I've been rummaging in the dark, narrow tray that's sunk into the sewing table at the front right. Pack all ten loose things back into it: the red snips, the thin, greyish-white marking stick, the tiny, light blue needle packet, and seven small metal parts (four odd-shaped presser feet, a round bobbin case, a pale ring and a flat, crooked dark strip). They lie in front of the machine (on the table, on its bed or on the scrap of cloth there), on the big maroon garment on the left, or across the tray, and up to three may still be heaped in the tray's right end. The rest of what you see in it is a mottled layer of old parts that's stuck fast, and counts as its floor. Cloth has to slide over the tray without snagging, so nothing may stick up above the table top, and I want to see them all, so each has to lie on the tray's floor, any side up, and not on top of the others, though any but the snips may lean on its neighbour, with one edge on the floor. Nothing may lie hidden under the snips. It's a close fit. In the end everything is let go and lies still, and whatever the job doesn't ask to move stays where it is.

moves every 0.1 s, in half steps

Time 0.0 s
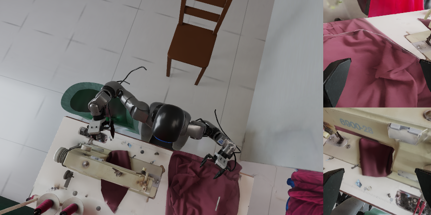C577 R434741267512561422401508491082e443735329 L560760223437524427424496565082e563774285

R485526504506508500460
R469552509511514503460
R447584517520524505467
R436604518524526506485e521512517
R429616520528530505495e513512509
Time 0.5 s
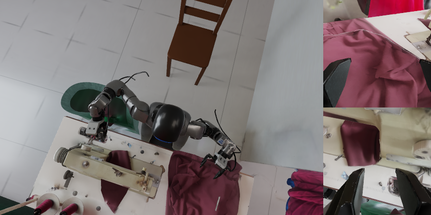C577 R425756270500570429401508507036e446738331 L560760223437524427424496565082e563774285

R427618520528530503500
R425620521528532503500
R425622523527532501500
R428620524527532499500
R428616524529532498500
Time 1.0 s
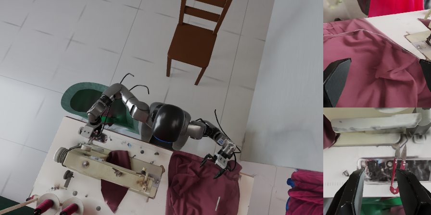C577 R409782274485583446406505534035e444743328 L560760223437524427424496565082e563774285

R441594520524526497500
R453574517520520499500
R474540511513510501500
R487514504505502503500
R493496498
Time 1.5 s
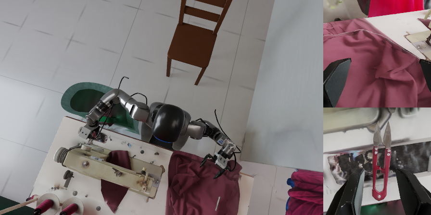C577 R402795278482589458411503545035e441747322 L560760223437524427424496565082e563774285

R494490493
R496490493
R496490493
R496492495
R496494495
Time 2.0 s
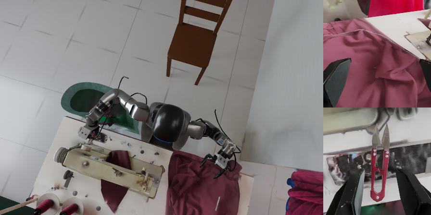C577 R402795277481589458411502545035e441746322 L560760223437524427424496565082e563774285

R497494497
R499496498
hold
hold
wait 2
R498508494498508501500
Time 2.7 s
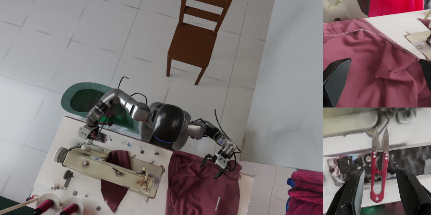C577 R401794277480588457410501545035e441747322 L560760223437524427424496565082e563774285

R497516490496514501500
R497528490496512501500
R499534496498506501500
R500528500
R501516502
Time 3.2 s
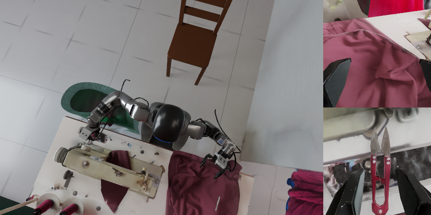C577 R401798275477587456413502550035e442750321 L560760223437524427424496565082e563774285

R502508501501500498465
R504506499501500498466
R504506499501500498480
R502506501502500499485
R502506501502500499485
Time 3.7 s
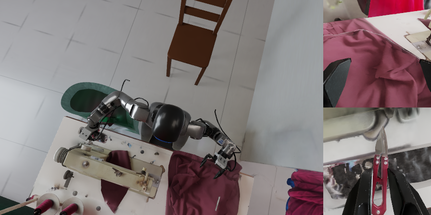C577 R401799275477587456413502549017e442751320 L560760223437524427424496565082e563774285

R502506501502500499485
R504480501501510498490
R507456502498518494490
R512460497493544490490
R511474489487566489490
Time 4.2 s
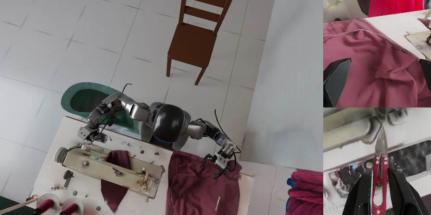C577 R402794274472587459424505564017e443753318 L560760223437524427424496565082e563774285

R515494494489566489490
R510498507496554493490
R507500510496552495490
R512500497490554494490
R516502489484566494490
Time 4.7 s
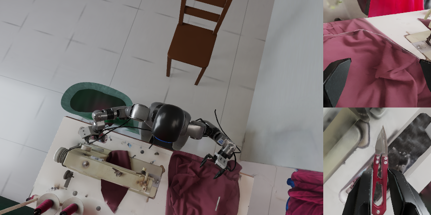C577 R404795272460587470462514591017e450767303 L560760223437524427424496565082e563774285

R514502492482576497490
R511500495482582501490e561534450
R508496498485586504490e561524458
R504492493487570506490
R504490486488554508490
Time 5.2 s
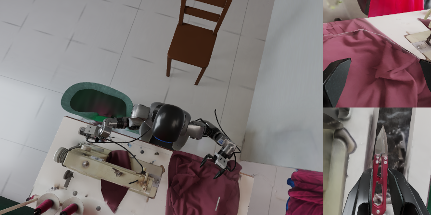C577 R406797271449585487517524596017e462774291 L560760223437524427424496565082e563774285

R499490490494528508490
R499490488498510507490
R498488484497498505490
R501490481497494503490
R502490479497494503490
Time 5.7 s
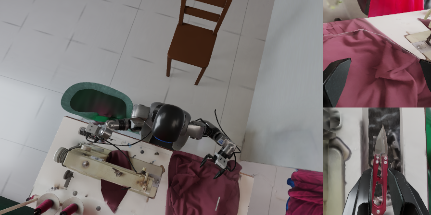C577 R406797272446584494531526592017e465774289 L560760223437524427424496565082e563774285

R501490481497494503490
R502492485497494503490
R501496489
R502498493
hold
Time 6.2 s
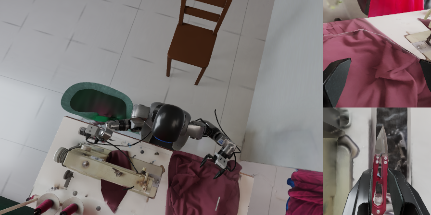C577 R406796270445583492528528592017e465774289 L560760223437524427424496565082e564774285

hold
hold
hold
R500506500499494498507 L511510472510494491460
R500512500498490499500 L524520446519488484460
R499522502498492499500 L539536410535480476460
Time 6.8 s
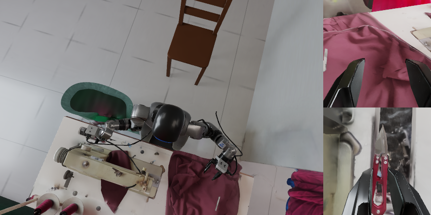C577 R406797269446583488524529593017e465774290 L562762217441533426421497562042e568771280

R499528504 L549546391542474472469e567448421
R499530504 L556554381550470470482e561436400
R499530504 L557560383553468473494
R500518506 L555558393552468477500
R500510506 L555558406550470478500
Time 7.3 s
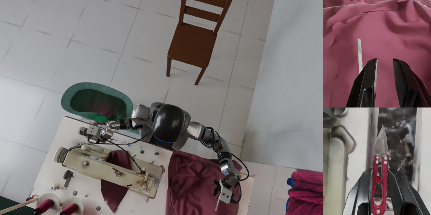C577 R406801269446583486523530593017e466775292 L571770189465567435411497545018e578758258

R500506506504500499514 L544548436539478483500
R500504506504500499508 L536538459530482488500
R504472505502498499500 L524524481514490492500
R506440498500492500500 L516506489505496495500
R527440493502474499500 L509496495
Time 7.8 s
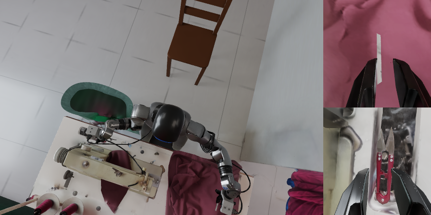C577 R408796269447584485519528594026e465775292 L576778182475580445407496537018e576751247

R550464492506456500500e500500506 L505490495
R575486485508434500508 L504484493
R586494480507422502508 L504484493
R587496470504422501505 L505486495
R581494463502430499500e489480588 L503490497
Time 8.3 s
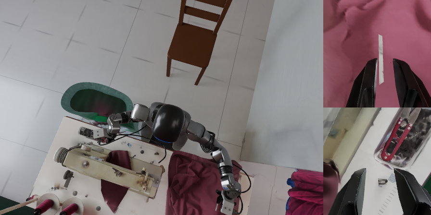C577 R424793267459585467472522593033e465774303 L577777182476579444407497537018e576751247

R583498471505428503500e473462605 L501494498
R595500467504422501500
R606500462502416499500
R604500469503414503500
R603502475505412505500
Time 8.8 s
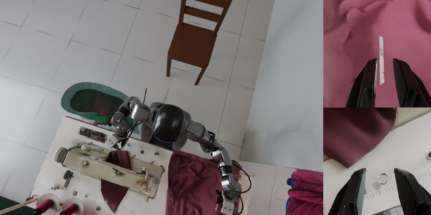C577 R445793261484586451421518558033e459767317 L577776182476579444407497537018e576750247

R598504479507414509500e458478499
R596504480505414511500e449478489
R596504480505416511500
R600504478502416508500
R598506481503414510500
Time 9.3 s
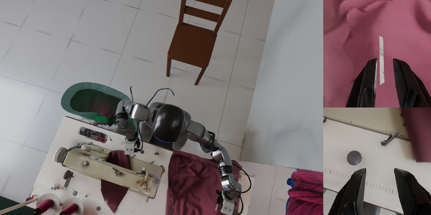C577 R467792256513586451401511494033e450764310 L577776182476579444407497537018e576750247

R597508483503414510500e461492419
R593510484503414512500e464488406
R592512487503420510500
R596512486500420508500
R574512490500434508500
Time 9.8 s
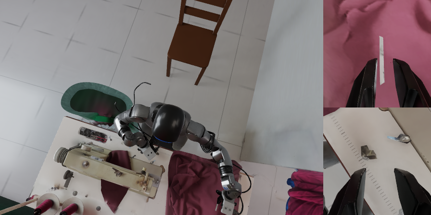C577 R489792251537586466427505432033e446764289 L577776182476579444407497537018e576750247

R549512490500450508500
R521510492502476506500
R506506490499494502500
R498502492
R495498489
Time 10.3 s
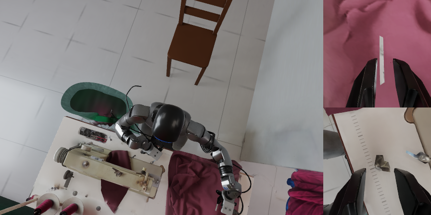C577 R493794251539588474440503420033e447763282 L577776182476579444407497537018e576750247

R497496490
R497496488
R497496490
R496498493
R499500496
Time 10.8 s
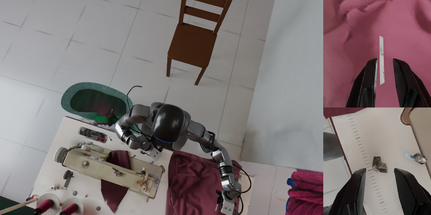C577 R493794251540588472439503421033e447764282 L577776182476579444407497537018e576750247

hold
hold
hold
hold
R503510497500502500500 L501512496500498500500
R509522493500504500500 L502526493
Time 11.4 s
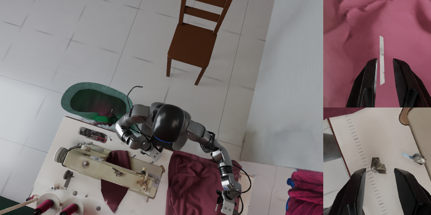C577 R493795250539587472437503422033e447763282 L577777181476579444407497536018e575751247

R507532494 L502536491500496500500
R505536496e478484504 L500540492
R502524499e477480500 L500536494
R504510501 L501532496
R506502500499500498468 L499522498
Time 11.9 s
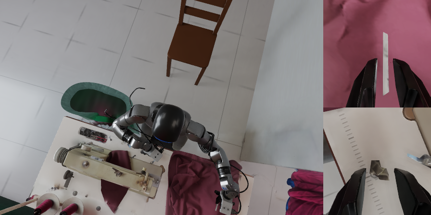C577 R494800249539588471436503423027e445762282 L577784180477579443406497535018e574754246

R502500501500500500468 L498512501
R501500502500500500480 L498506501
R501500502500498500480 L498506501
R501500502500498500480 L498506501
R496480501 L498506501500500500482
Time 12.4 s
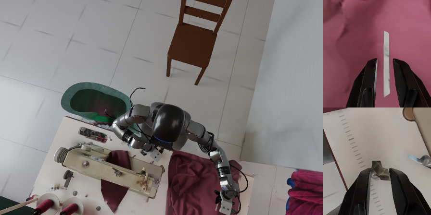C577 R494800249539588471436503423021e444760284 L577785180477579443406497535012e574754247

R493458504500500500490 L498504501500500500482
R452454515503512495490e457460524 L491474507500504500495
R412464528506522492490e427428574 L483446513502508499500
R393478534506528490490 L445450542502530499500
R410478527500526484490 L411472568500548500500
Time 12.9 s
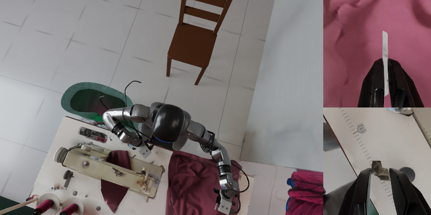C577 R478795258536589474426511434021e435749295 L573780185473580447410499544005e576753249

R404480514494526487490 L386486582499560502496
R404480506491524490490 L379480579495562505496
R395482502491526490490 L379484581497564505496
R383482504492528492490 L380490585497564505496
R367480508490530493490 L383492587499564502496
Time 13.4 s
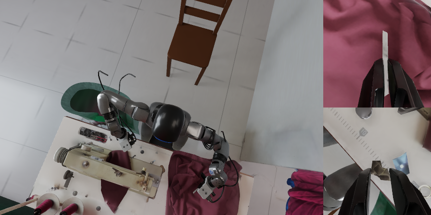C577 R456795267539587471414523454021e434730314 L547777203450579464440498580005e579756257

R355480509490530494490 L382496591501564502496
R344482514491532496490 L384500592502562501496
R343488525495534495490 L385504594502562501496
R354500536500534494490 L386512596504562501496
R366510539502532493490 L387518596504562501496
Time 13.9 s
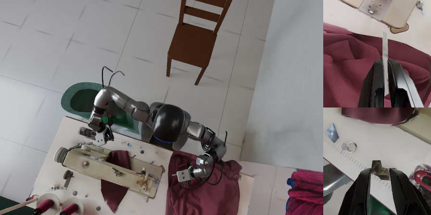C577 R427793271536583457407528475021e435730318 L521777222438578490484500599005e575759253

R399522540505524495490 L390528599506562498496
R426526539507518496490 L393536600508562498496
R459518532508510498490 L405558599507558496496
R479508522506506500490 L417576598507552494496
R490502515 L438574577503540495496
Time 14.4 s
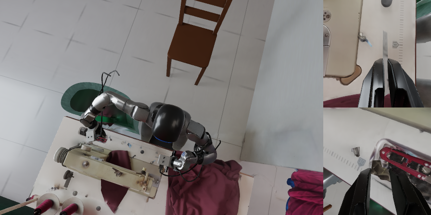C577 R416796275535582456406532484021e434736315 L499786243440578519528498596005e564763245

R491498507 L453562561501532498496
R491498505 L476538534501518498496
R491496505 L488516516500508500496
R492496502 L495504505
R494496502 L495500504
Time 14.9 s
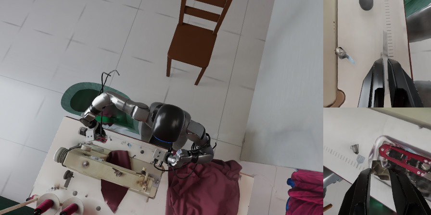C577 R416796276535583456406532485021e434736315 L495792248444579525537497593005e560766245

R496498499 L495498504
L495498505
hold
hold
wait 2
R500510500499500502507 L498510499501500504508
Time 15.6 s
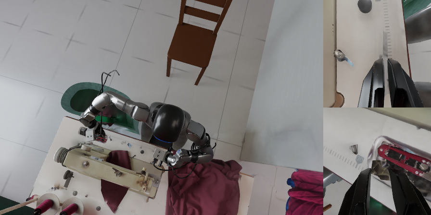C577 R415796276534583456406531485021e434736315 L494792249443578526538497593005e560766246

R500522500497500505500 L496520499502502508500
R502530499 L495526497502502506500
R502534501 L496524495
R503524503 L499516496
R504514505 L500508500
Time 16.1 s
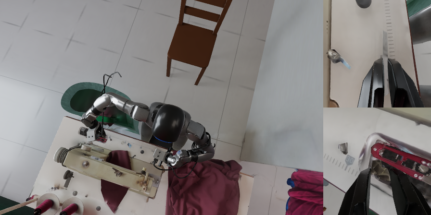C577 R415801275532583455405528485022e435740314 L493796249441576527539497592005e562767248

R505506505501498498514 L500502500500500500514
R505506503 L502502499500500500508
R506504500501500498496
R507506502501500498490
R505504503502500499494
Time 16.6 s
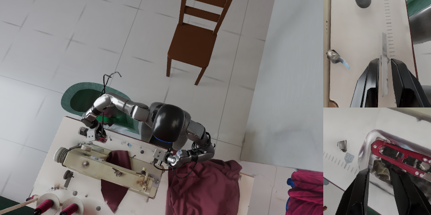C577 R415801276532583455405528485024e435740314 L493797249441576527539497592014e562767248

hold
hold
hold
R504472501 L506470492500496500500
R506442498500498500500 L513440486500492500500
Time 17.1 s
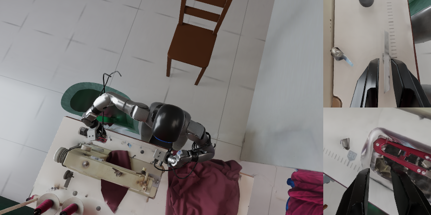C577 R415800278532585457405529486024e435738315 L494794247441577525537498593014e563766248

R550440478497482503500 L538418458499480496500
R592452450490466507500 L564416432498468494500
R628472437486454510494 L583432410500456492527
R636482431485450513494 L589446401500452494527
R641488434485448513500 L591462396500450494515
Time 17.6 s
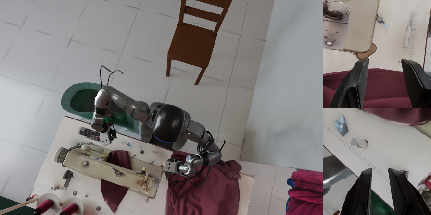C577 R436793270537585464411522459019e435727318 L510781230442581508510497599039e570758246

R642494444489446511500e489508474 L594470389498448494500
R630500460493452510500e485522467 L592466389498450494500
R618506476496460509500 L592462389500450494500
R606510487500466506500 L575462411501458496500
R601512491502466506500 L559468430501466498500
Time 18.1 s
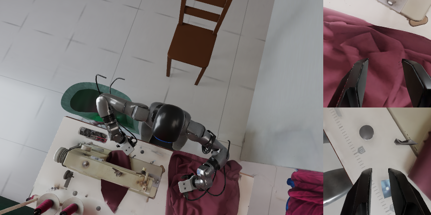C577 R462792258542585469429510430019e432733308 L528774209447584489476497597040e576750246

R601512491502464506500 L534480459499480498500
R604514492500462508500 L517488479499490498500
R611514488499458511500 L507496494
R616514484497456511500 L507496494
R594512488499462513500 L505496495
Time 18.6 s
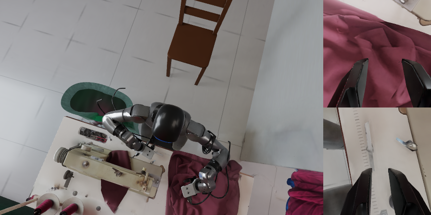C577 R487792252548585479454504411019e435751288 L531773205449585487471497595040e576748245

R571514493499470513500 L505494495
R532512497500484508500 L503496495
R512506499499492504500 L503496497
hold
R505496495
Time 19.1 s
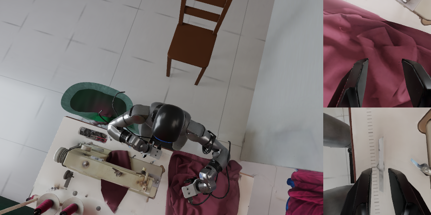C577 R493794252546587484462504408019e440755279 L532773205449585486470497595040e576747245

R505496495
R505494495
R505496496
R503496497
hold
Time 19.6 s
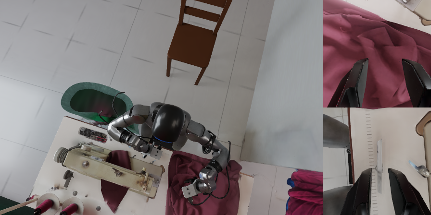C577 R493794251546587483463502407019e441755279 L532772205449585486470497595040e576747245

hold
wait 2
R504512499499502498500
R505526496
R505536496
R501538498
